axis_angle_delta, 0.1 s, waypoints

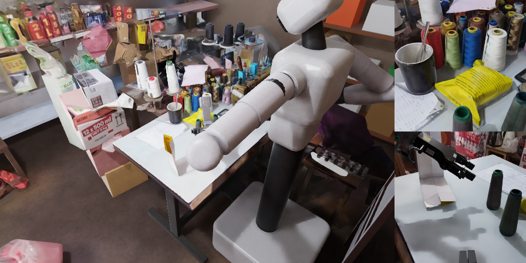R 194 -61 129, 51 82 -24, 85 -53 0, 0. L 349 159 109, 69 -51 -51, -59 -80 0, 58. Camera -284 864 861, 53 -57 -63, -73 -68 -1

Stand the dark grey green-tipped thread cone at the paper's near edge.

right position: 0.0 0.0 0.1
left position: 4.8 -3.7 -3.0; rotation: -0.66 -0.74 -0.13 0.4; gripper: 5.3
